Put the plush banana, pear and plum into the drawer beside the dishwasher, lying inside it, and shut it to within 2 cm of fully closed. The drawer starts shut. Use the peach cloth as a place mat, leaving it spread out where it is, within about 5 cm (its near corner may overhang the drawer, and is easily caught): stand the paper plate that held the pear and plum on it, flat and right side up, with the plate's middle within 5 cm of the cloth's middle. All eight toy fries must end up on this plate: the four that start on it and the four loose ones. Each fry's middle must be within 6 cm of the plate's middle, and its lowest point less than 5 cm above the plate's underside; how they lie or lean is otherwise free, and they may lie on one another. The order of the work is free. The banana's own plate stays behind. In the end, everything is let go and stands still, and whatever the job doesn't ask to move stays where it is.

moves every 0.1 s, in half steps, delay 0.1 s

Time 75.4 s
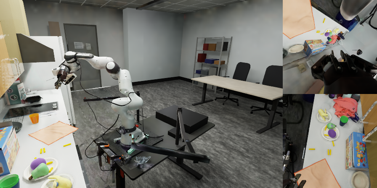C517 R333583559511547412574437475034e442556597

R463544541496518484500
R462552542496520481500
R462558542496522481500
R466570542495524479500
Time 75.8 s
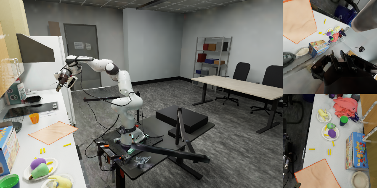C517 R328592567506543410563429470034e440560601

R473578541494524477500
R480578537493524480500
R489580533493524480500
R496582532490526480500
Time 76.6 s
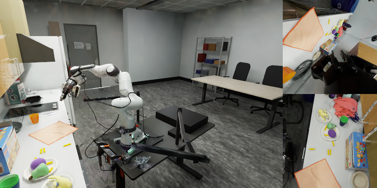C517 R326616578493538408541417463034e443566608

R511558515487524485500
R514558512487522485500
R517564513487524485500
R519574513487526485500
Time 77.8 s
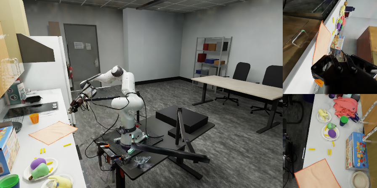C517 R337650585470529409508406467034e456570616

R517562507489520491500
R517562507487520489500
R517568510489520488500
R515566511489520488500
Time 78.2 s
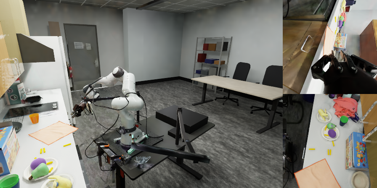C517 R340660586464528411499404471034e458572618

R515574511489520485500
R514578509488520484500
R510564507491518487500
R505570506491516484500
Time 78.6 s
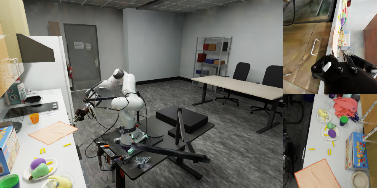C517 R344672588459528413489404474034e459576620

R503576508493516480500
R499562506494512482500
R494570502496508478500
R487578499499506474500
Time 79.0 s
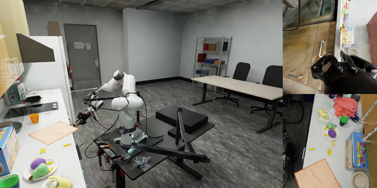C517 R346682589456529415480405478034e459581622

R482586498501502470500
R477592499502498469500
R473586497503496470500
R472578495504496475500
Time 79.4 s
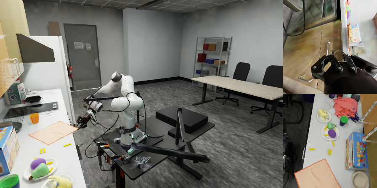C517 R345695587460535416465409478034e452585623

R472566488503496480500
R473556483502498486500
R479540488500498490500
R482534488501500494500
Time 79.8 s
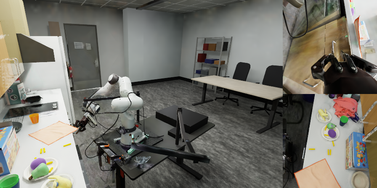C517 R342701584463539415459412477034e446589623

R485528489
R485526489
R487520489
R487518489
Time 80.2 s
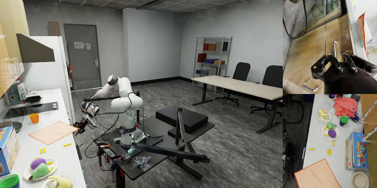C517 R341704582464539415458412478034e445591623

R487516489
R486516488
R485516486
R485514486
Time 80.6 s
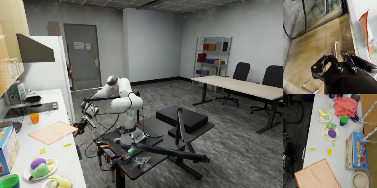C517 R340706580464539415458412477034e443592623

R486510491
R488508497
R490506500
R491506501
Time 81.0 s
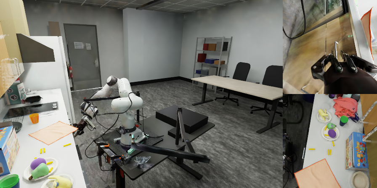C517 R339707579464539415458412477034e443593622

R491504501
R493504500
R496504501
hold
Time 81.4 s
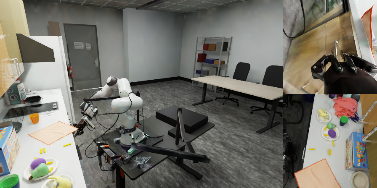C517 R338707579464540416457412477034e442593623

hold
hold
hold
hold
R502498499499498498467
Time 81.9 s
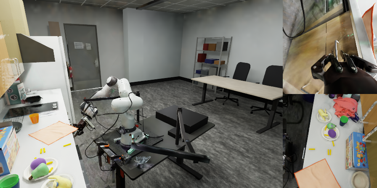C517 R338707579464540416457413477034e442594623

R502498499499498498467
R502498499500498500469
R502498499500498500478
R502496499500500500487
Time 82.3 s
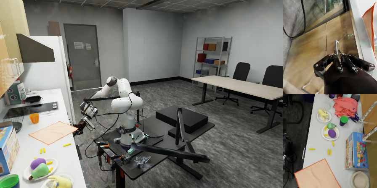C517 R338708579465541416457413476011e442594623

R499492498497500500491
R499492498497500500491
R499492498497500500491
R499492498
R499492498
R499492498
R499492498
R517494507499498498491
R536494519499498496491
R562496532500496493491
R587496546501496492491
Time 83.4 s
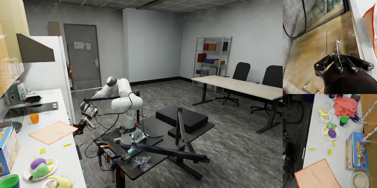C517 R339708579465540415456413477009e442594623

R591498548503496490491
R604498556506496491491
R612500560507496490491
R600500554507496490491
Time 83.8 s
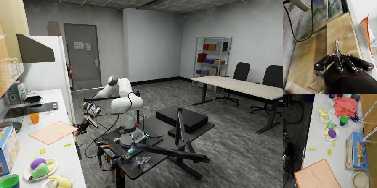C517 R348708585468539414454414477009e447592624

R604500556509496491491
R607502556509496491491
R596502551509498491491
R592502549510498493491
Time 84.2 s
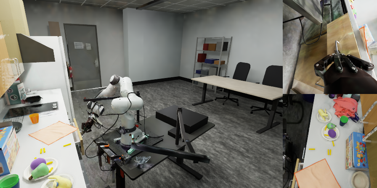C517 R358708590471540413452415477009e451590625

R586502547508498494491
R579502542509498496491
R571502537509498496491
R563502533508498497491
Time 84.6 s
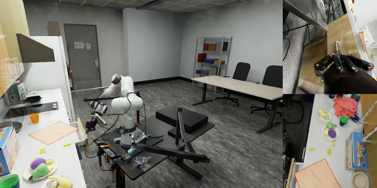C517 R366708594472541413451416476009e455588625

R550502525509498499491
R546502523509498499491
R544502523509498499491
R546502523507498500491
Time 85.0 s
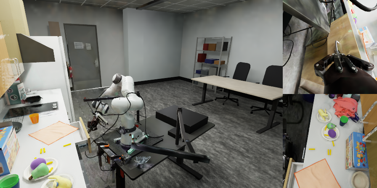C517 R370708596473541413450417476009e457587625

R548502525507498500491
R551502527507498500491
R549502527508498501491
R544502523508498501491
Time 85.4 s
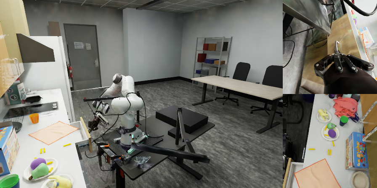C517 R372708597473541413449417476009e458587625

R538502519508500501491
R534502517508500501491
R532502517508500501491
R528502515508498501491
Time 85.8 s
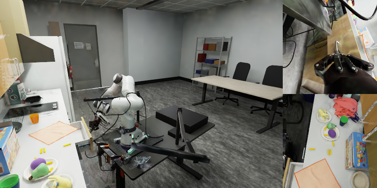C517 R374708599473542413449417476009e459586625

R521502509507498500491
R511502505
Re508498501
R494500495e506502501
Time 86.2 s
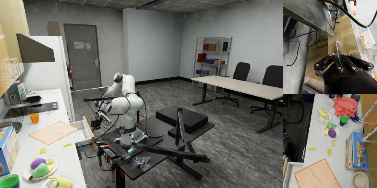C517 R378708601474545414449418473009e461584624

R491500494
R491500494
R491500494
R491500494
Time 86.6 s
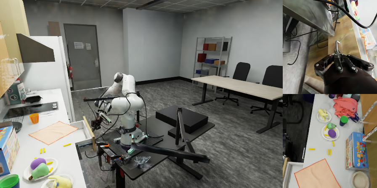C517 R378708601475546415450418471009e461584624

R491500494
R491500494
R491500494
R491500494
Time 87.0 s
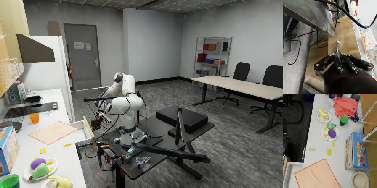C517 R378708601475546415450419471009e462584624

R495494506496502501540
R500486520497502502540
R506478535497502502540
R516478553498502501540
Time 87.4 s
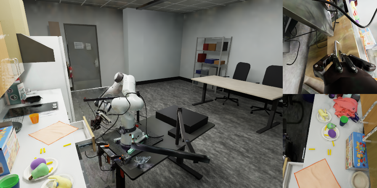C517 R377707601474545415450418472023e462584624

R519476560500500500540
R522472561500500500540
R515464551503498500540
R509458543504496499536
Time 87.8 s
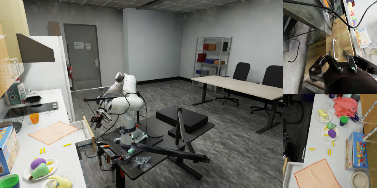C517 R378702608472543414451417475061e465583624

R499448530506496501527
R494440522507496500519e503460480
R489434515508496501510
R489432513507496503500
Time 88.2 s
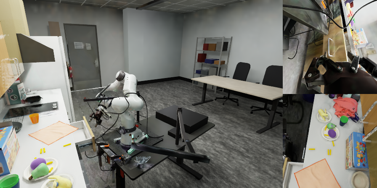C517 R375694611472544415452417473087e466580623

R490422510508496501500
R486412508507496503500
R477396506510498503500
R471384504511498505500
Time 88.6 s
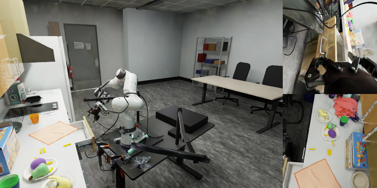C517 R370682612472545415455416470088e467574620

R464372501514498505500e499420444
R457364499516498506500e500420438
R452362495516500506500
R450364492518500504500
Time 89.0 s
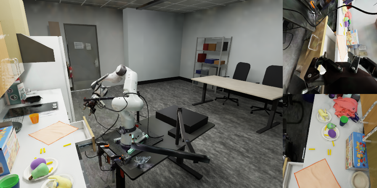C517 R360659611472550418459417463088e467563612

R446366490521502505500
R443366489522502506500
R439364490524502505500
R438364493525500504500
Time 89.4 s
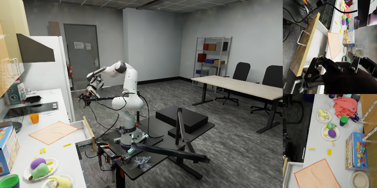C517 R350638607470556423461419456088e465554603

R434362494526500506500e479450429
R431360493526502506500e478458435
R430360491525502507500
R430362491525502507500
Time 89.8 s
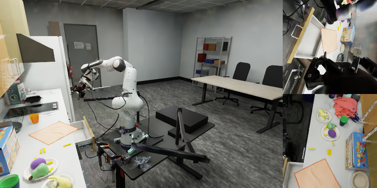C517 R340620604469564430463424447088e463547595

R438378496522502506500
R443392497521500505500
R462430502515498504500
R481462508510498503500
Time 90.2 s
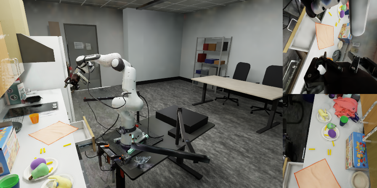C517 R330602601466570438464429440088e460544588

R493488515506498501500
R500498517
R500500517
R500498517
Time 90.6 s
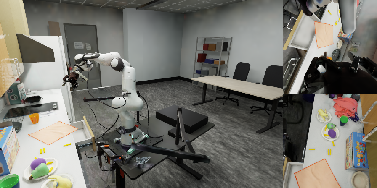C517 R329599601465571439464430438088e459543587

R499498513
R497496507
R497498502
hold
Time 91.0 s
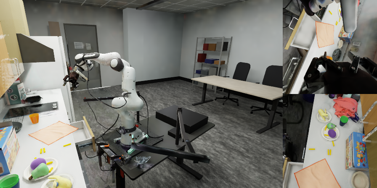C517 R329599603466572440464431437088e458544587

hold
hold
R496496488e499498496
R484484457503498500500e492490476
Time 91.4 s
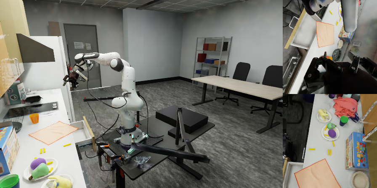C517 R329599602466572440465431437088e458544587

R468468405509496499500e486478446
R451452340513494498500e478464405
R443446277520496493500e472454358
R442456224527498490500e472448311
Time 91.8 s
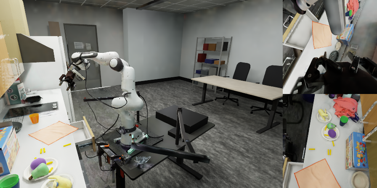C517 R323593583470573439470432433088e455541580

R460482294526504491500e481458336
R472512273530504491500e488466312
R489542245533504491500e498482289
R492542301523506494500e502490336
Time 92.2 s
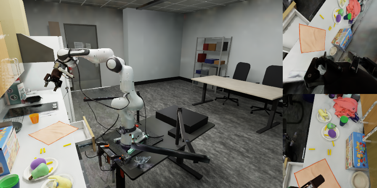C517 R318587550476580446472441424088e452537562

R505570247529506492500e511504300
R524616222535508490500e520524268
R519610304529512492500e518526312
R534644301537512493500e529546297
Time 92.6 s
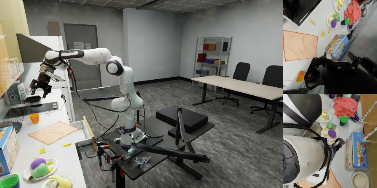C517 R321592507482586453475449418088e453537539

R548674303537514493500e539568294
R534642362526514496500e529558346
R545672364530516498500e539578339
R554692377533518498500e547594340
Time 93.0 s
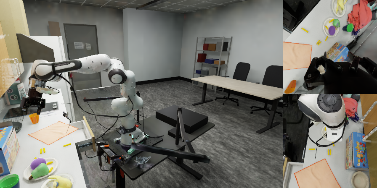C517 R332612471486594468475466410088e460545512

R568716382533518498500e555608344
R567722405534518500500e560618354
R553708444532520504500e555618371
R530674483526520506500e545606398
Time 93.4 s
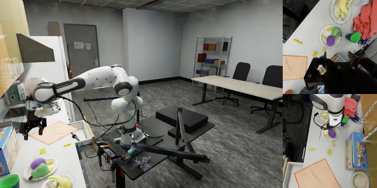C517 R347638447489598483474480406088e468556494

R505626514517520507500e527578431
R486580532509518506500e509548461
R476548539502516503500
R476532539497516500500
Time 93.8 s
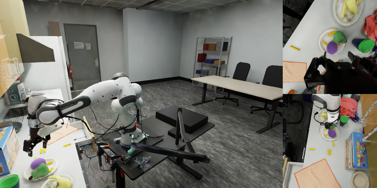C517 R351651444485599493472489405088e474566484

R478528538494516499500
R480528537494514499500
R481530536494514499500
R485528531497512500500
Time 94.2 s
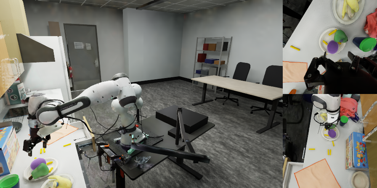C517 R350651446485599492470488405088e473567484

R488522518497508500500
R496514505
R499506496
R501500494
